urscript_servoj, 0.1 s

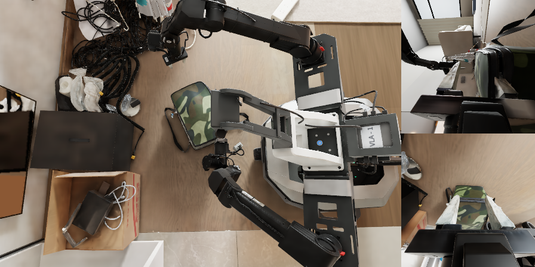R joints -9 119 -102 27 6 57, 441 -392 247, 1 0 -100, -90 -44 -1, 54. L joints -34 168 -91 -72 -54 140, 235 -106 184, -2 -100 -3, 6 2 -100, 59. Camera 328 113 1193, 0 -18 -98, -100 -1 0
servoj([-0.1497, 2.0843, -1.7851, 0.4729, 0.1021, 0.9998]) # right
rq_move(118) # right
servoj([-0.5974, 2.9236, -1.5949, -1.2604, -0.9478, 2.4402]) # left
rq_move(106) # left

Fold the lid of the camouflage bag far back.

rq_move(115) # right
servoj([-0.6076, 2.8620, -1.5269, -1.2724, -0.9514, 2.3975]) # left
rq_move(104) # left
